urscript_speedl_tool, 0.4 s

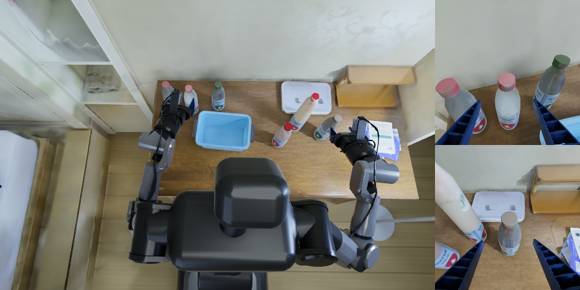R 500 1025 394, -1 62 78, 100 0 1, 73. L -146 1037 542, 25 37 89, 96 0 -27, 72. Camera 1261, 0 95 30, 100 0 0

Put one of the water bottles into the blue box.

speedl(in_tool([0.010, 0.008, 0.011, -0.04, 0.00, 0.03]), a=5) # right
rq_move(72) # right
speedl(in_tool([0.002, 0.001, 0.000, 0.00, 0.00, 0.00]), a=5) # left
rq_move(74) # left
